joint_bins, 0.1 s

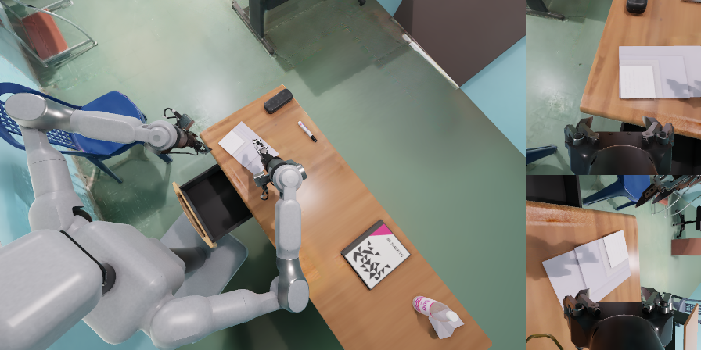R joints -3 51 -23 86 -21 29 -58, 594 -16 113, 28 65 -71, 29 64 71, 87. L joints -42 -34 80 -116 -150 27 -63, 484 186 93, 38 -4 -93, -9 -100 0, 87. Camera 307 -264 1138, 20 15 -97, 61 -80 0

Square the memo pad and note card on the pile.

done
